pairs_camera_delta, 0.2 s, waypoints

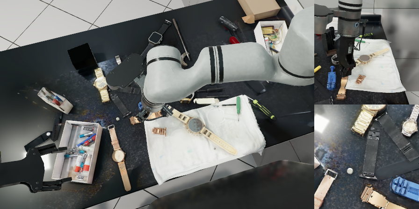R -27 27 687, -13 25 96, 68 -68 27, 5. L -212 135 507, 78 -1 63, 29 89 -35, 62. Camera 703, 0 -36 -93

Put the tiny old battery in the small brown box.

R: position x=+30 y=-28 z=+11 rotation rx=+0.5 ry=+3.3 rz=+8.9 grip=-2 | L: position x=+1 y=+0 z=-1 rotation rx=+0.5 ry=+0.8 rz=-0.3 grip=-1
